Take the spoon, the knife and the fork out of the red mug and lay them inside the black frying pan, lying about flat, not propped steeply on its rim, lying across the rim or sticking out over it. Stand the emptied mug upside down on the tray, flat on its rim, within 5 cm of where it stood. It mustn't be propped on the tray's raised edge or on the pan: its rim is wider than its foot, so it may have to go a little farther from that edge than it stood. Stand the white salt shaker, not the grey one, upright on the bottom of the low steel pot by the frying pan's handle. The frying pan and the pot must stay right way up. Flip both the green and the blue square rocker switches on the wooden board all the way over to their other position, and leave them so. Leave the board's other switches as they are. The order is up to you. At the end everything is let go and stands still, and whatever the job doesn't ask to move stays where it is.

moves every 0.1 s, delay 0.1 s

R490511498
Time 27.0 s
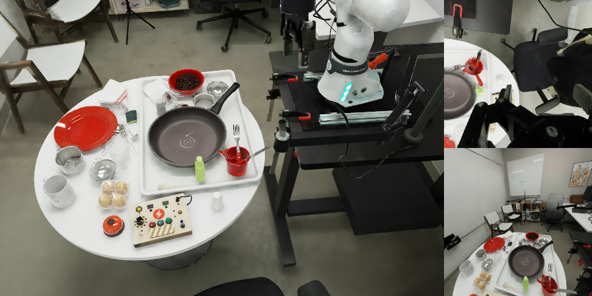C551 R543627414507595470522470407088e641550495

R480523497502500501500
R477526496
R472532495503499501495
R469535495503498502495
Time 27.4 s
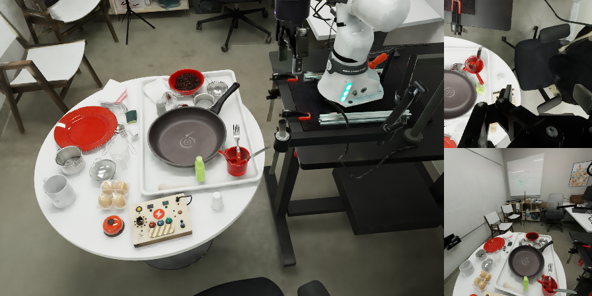C551 R540632413506595471521470407088e637548493

R465537496504498502500
R471530498503498502500
R470530497503498501500
R468530496503498502500
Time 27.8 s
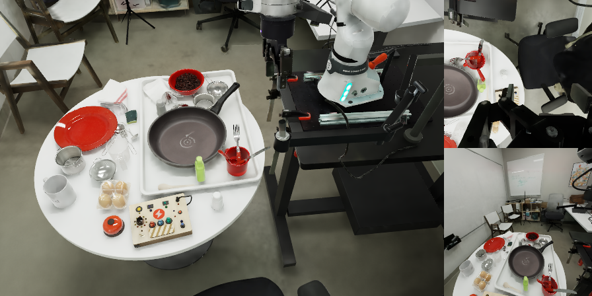C551 R532642412505596473521472406083e628543488

R464532495504498502500
R469526495503498502500
R468527493503498501495
R465529492503498501495
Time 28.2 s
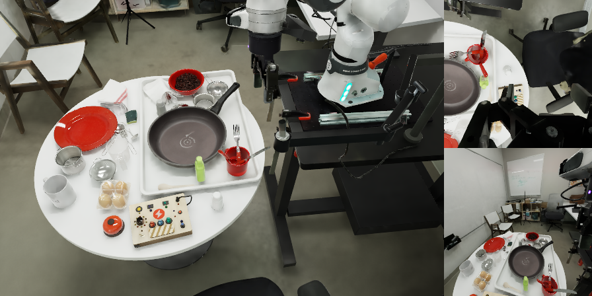C551 R525651411503597475522475406083e617540483

R462532492503497502500
R468526493503497501500
R467529493503498501500
R465530492503498501500
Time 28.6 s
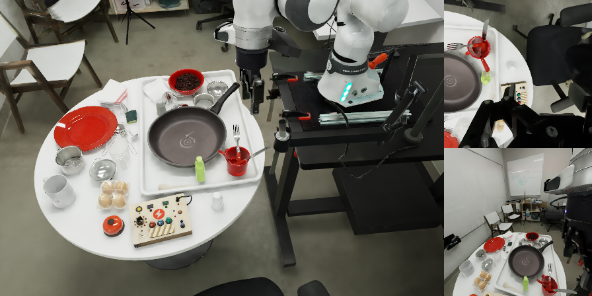C551 R518660410502598478523478405078e606539478

R462533491503498502500
R468527492
R467529491502499501495
R466531491502500501495
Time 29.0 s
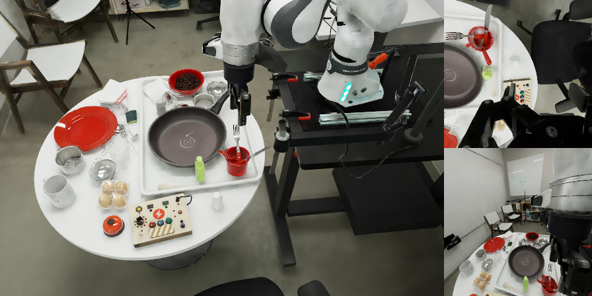C551 R510668409500598481525481405078e593540473

R462534490
R469528491502500501500
R467530491
R465531491502501501500
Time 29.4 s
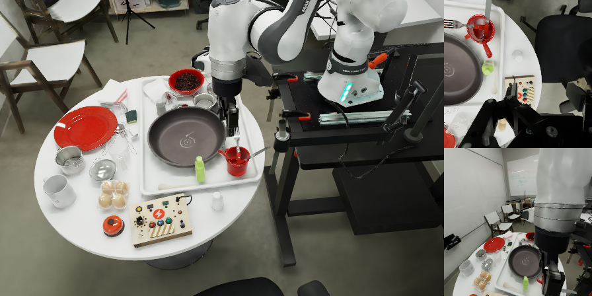C551 R502677407499598483526483405073e581543469

R461534492503501502500
R467528493
R467530492502501501494
R465532491502501501494
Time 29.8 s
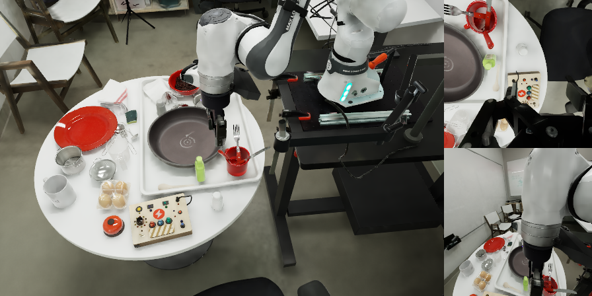C551 R494686406498599485526486404072e570548466

R462535490502501502500
R468529490
R467531490502500502500
R465533490503500502500
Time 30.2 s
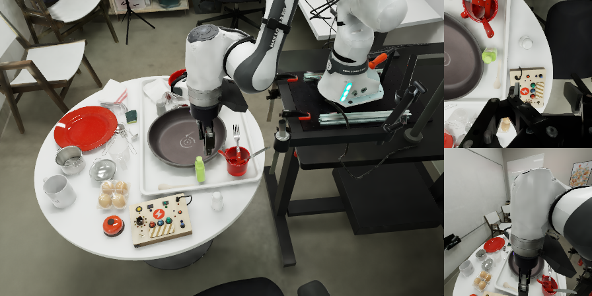C551 R487694405497599486526488404067e560554462

R462535490503500502500
R468529491503501502500
R466531491503501502495
R464533491503500503495
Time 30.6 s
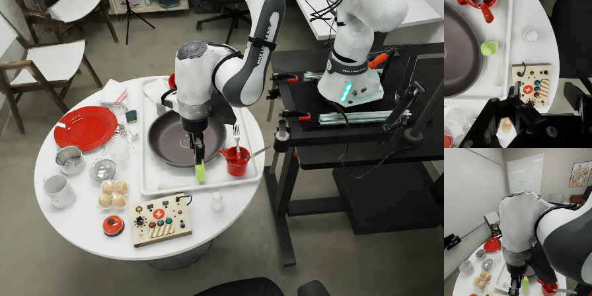C551 R479703404496599489526490404066e552561458

R460536490503500503500
R467530492502500503500
R465532492503501503500
R464534492503501503500
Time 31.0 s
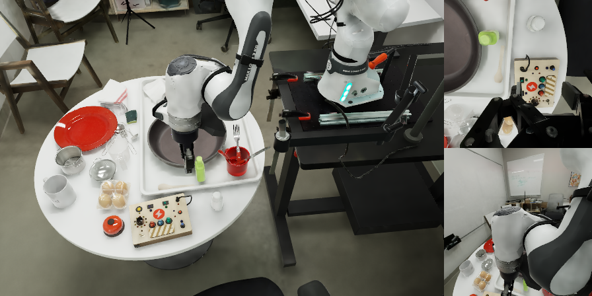C551 R472712402495599491527492404062e545569454

R460536491504500503500
R466530491503500503500
R466533492503500502495
R465535492503500502495
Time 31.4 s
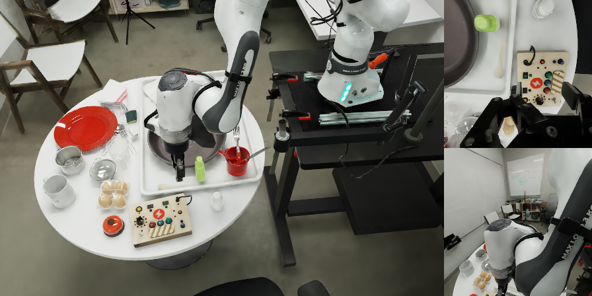C551 R464721401493599492527495404061e540578450

R462538492504500502500
R469531494504500502500
R471535494504500502500
R473537494504500501500
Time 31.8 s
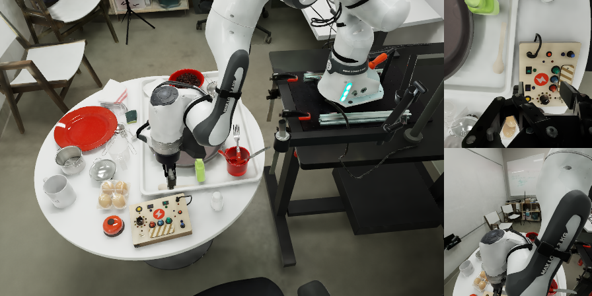C551 R456730399491599494527496404057e536589447

R474537495504501501500
R475535495503501501500
R480525496503501501500
R485521497
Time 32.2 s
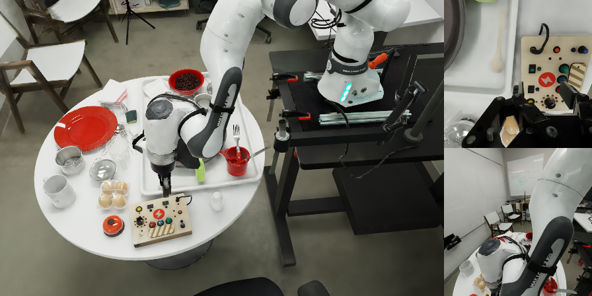C551 R452740398490599495527498404057e533599445

R488518498
R490516498
R491515499
R492513499
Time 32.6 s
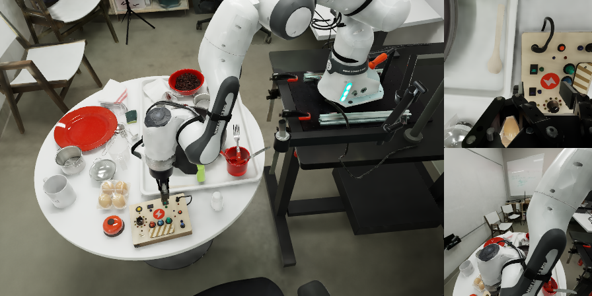C551 R450745397490599495527498404057e531605444

R492512499
R492511499
R492511500
R493510500
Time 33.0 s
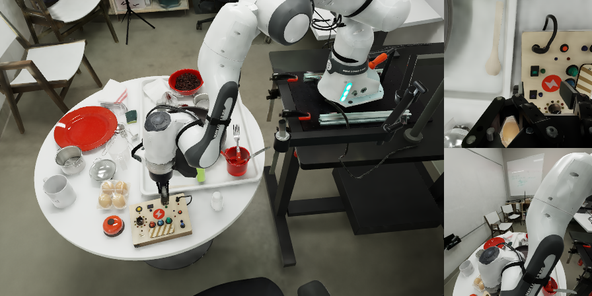C551 R449749397490599495527498404057e531608444

R493507500
R494504500
R494502500
R495501501
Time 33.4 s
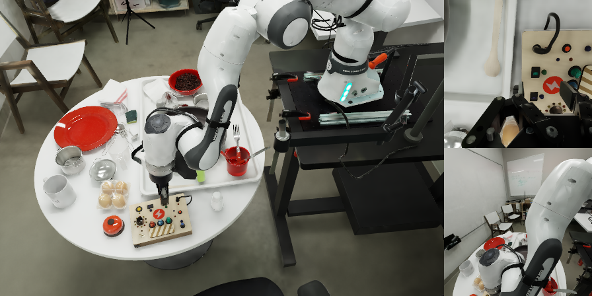C551 R449751397490599495527498404057e531610444

R495500501
R496501500
R497501500
hold
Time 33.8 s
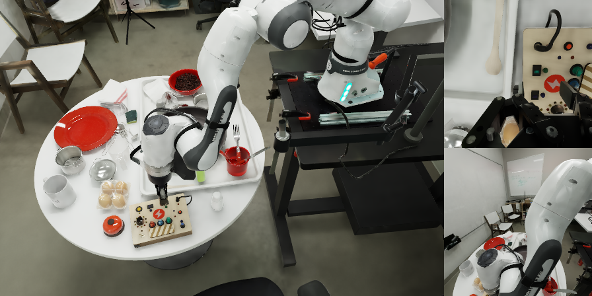C551 R448750397490599497527500404057e531611443

hold
hold
hold
hold
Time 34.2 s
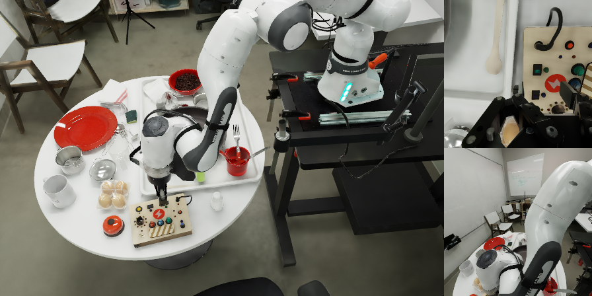C551 R447751397490599498526500404057e531612443

hold
R502508500500500500460
R503518501500500499460
R503522501500500499460
R502524500500500500460
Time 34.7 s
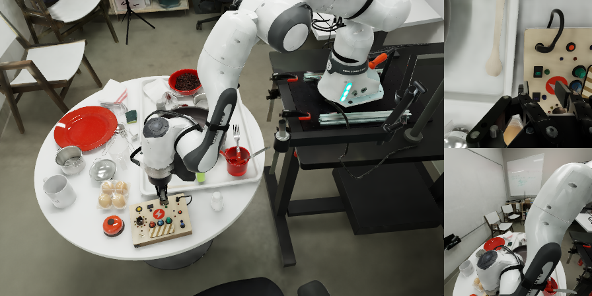C551 R448753398490600498526501404039e531613443

R500519499499500500467
R498513498499500501477
R497509497499500501487
R497507497
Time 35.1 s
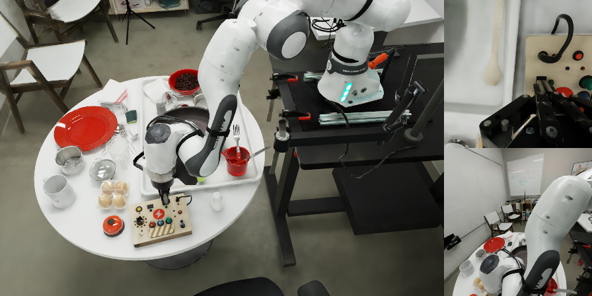C551 R449758398491600498526501404002e531617443

R497507497
R498507498
R498508498
R499510498
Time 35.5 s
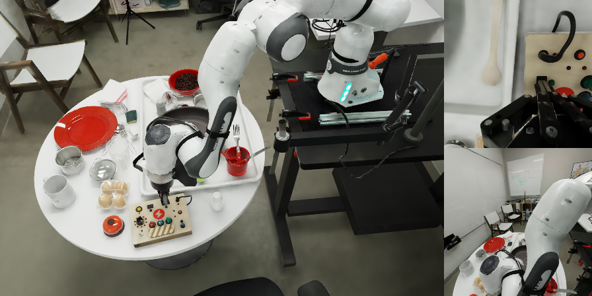C551 R449760398491600498526501404000e531619443

R500509499
R500509499
R500497499
R500486499
R489482496
R479478494
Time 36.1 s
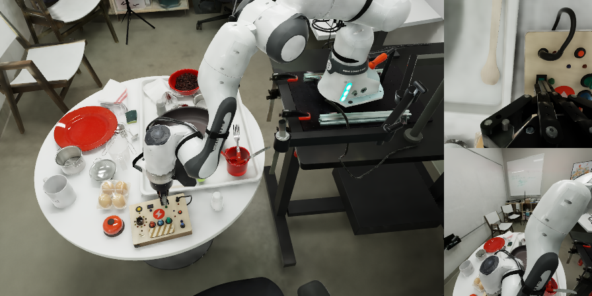C551 R448759397490600498526501404000e531620443

R469483492
R462489490
R469504492
R477518494
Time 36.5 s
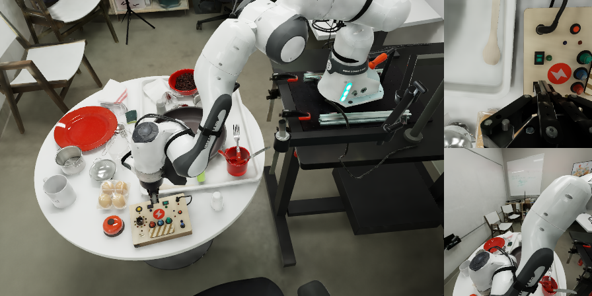C551 R440753395491600499526502403000e531621443

R487523496
R492522497
R494516497498498500500
R494510497
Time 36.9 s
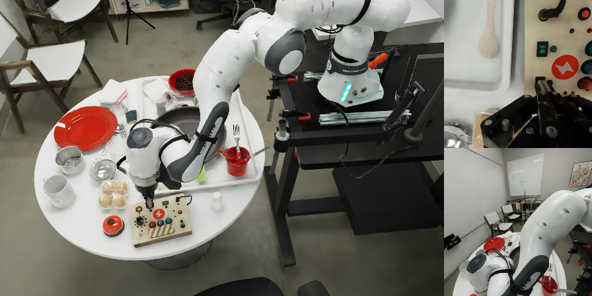C551 R437758395490600500525502403000e531630443

R494507497
R495507498498498500500
R497508498498498500500
R498510499498498500500
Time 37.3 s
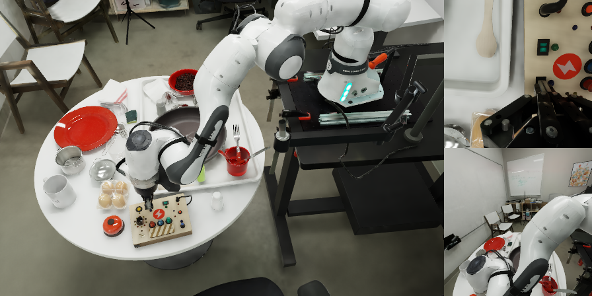C551 R436759394490600500525502403000e531634444

R499510499498498499500
R500509500498498499500
R500497500498498499500
R501486500497498500500
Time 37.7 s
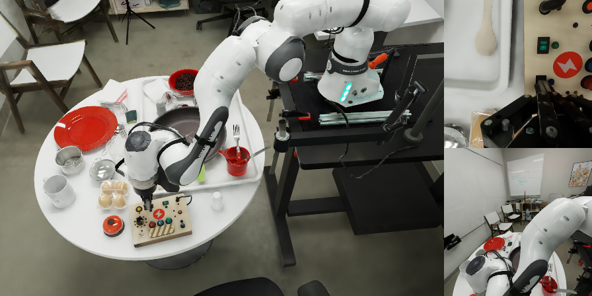C551 R436760394490600500525502403000e532635444

R502474500497498500500
R503463501497498499500
R505467502498498499500
R507476503498498498500
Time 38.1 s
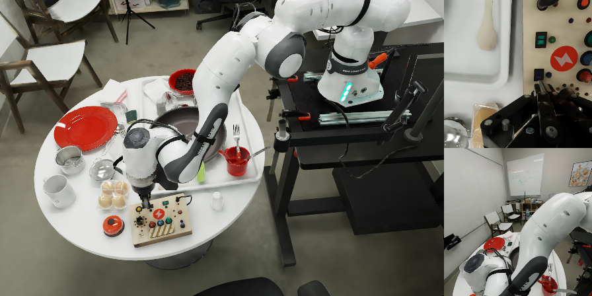C551 R434755393489599499525502403000e531632443

R509487504498498498500
R510495504498498498500
R509498503498498499500
R507497502498498499500
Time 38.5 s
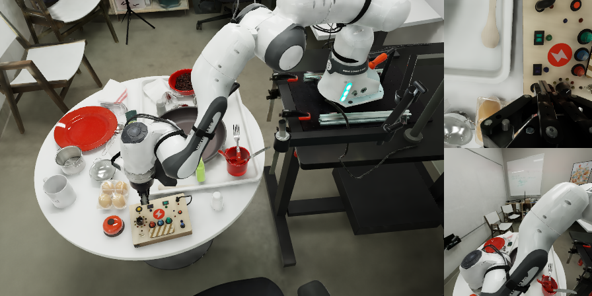C551 R435751393489599499525502403000e531626443

R507497502
R507499503
R507502503
R506504502
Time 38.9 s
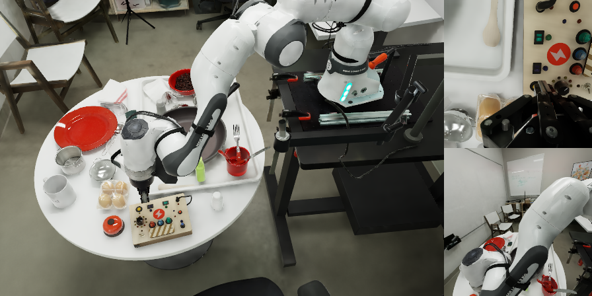C551 R435749394490599498526501404000e530623443

R504505500
R502503499
R500502498
R498500498
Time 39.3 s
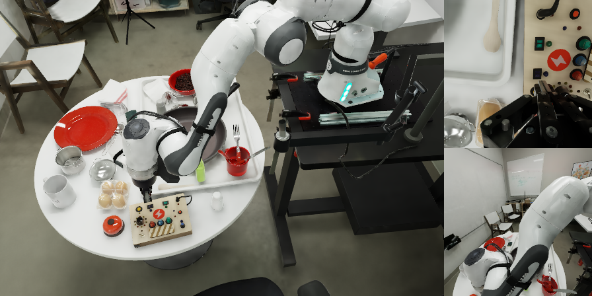C551 R437750394491600498527500404000e530622444

R497500499
R497500499
R497500499
R497500499
R497500499
R498500500
R498501500
R499502500
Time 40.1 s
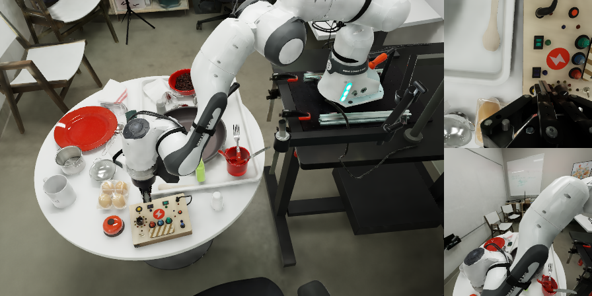C551 R436750394491600497527500404000e530622444

R500502500
R500502500
R500503500
R513492506500502498514
R526480513500503496500
R543465521501505493506
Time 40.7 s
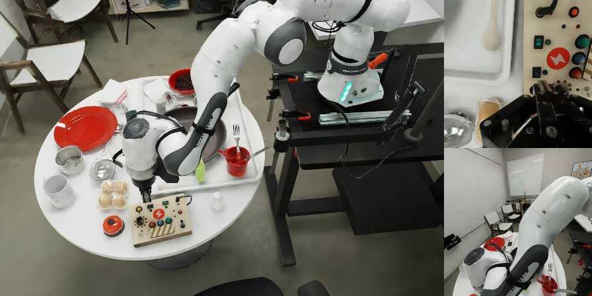C551 R437750394491600497526500404008e530621444

R556451528501507491500
R550455524501506493500
R557451527501507492505
R564449530501507492505
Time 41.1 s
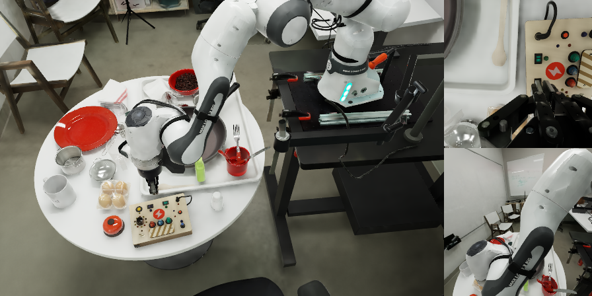C551 R445741399497600498522499403009e531607445

R555461526501506493509
R561458529501507493505
R566456532501508492500
R556465527501507494506
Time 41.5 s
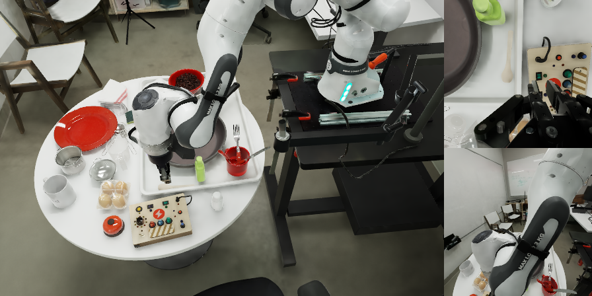C551 R457732404504600499518498402019e534592448

R555468527501507494506
R554471526501507494505
R557473527501507493500
R549477523501506494500
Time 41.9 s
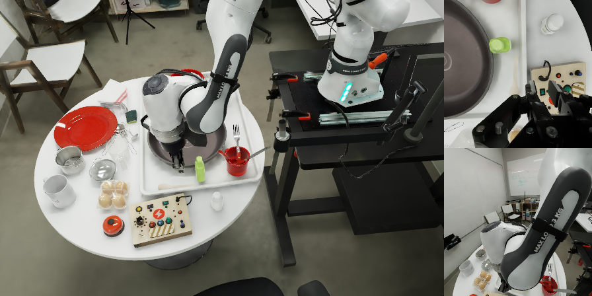C551 R468725410510600499513498401025e538580451

R550478524501506494506
R553480526501507493506
R558481528501507492500
R550483524502506494500
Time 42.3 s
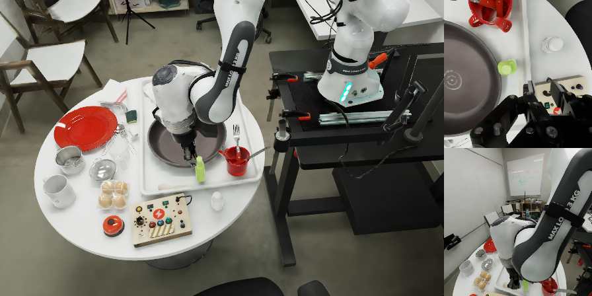C551 R478721415515599498508497400031e542573454

R551486525502506494505
R553489526502507493505
R558492528502507492505
R549492524502506494500
